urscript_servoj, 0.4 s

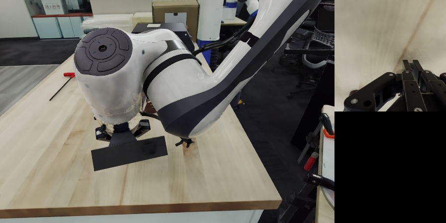R joints 46 41 -9 -96 -37 136 107, 604 360 22, 38 -33 -86, 65 76 -1, 10. Camera 277 619 385, 48 -67 -56, -82 -57 -2
servoj([0.7957, 0.7095, -0.1509, -1.6717, -0.6435, 2.3728, 1.8616])
rq_move(226)

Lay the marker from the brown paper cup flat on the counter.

servoj([0.8042, 0.7215, -0.1617, -1.6690, -0.6527, 2.3816, 1.8847])
rq_move(255)
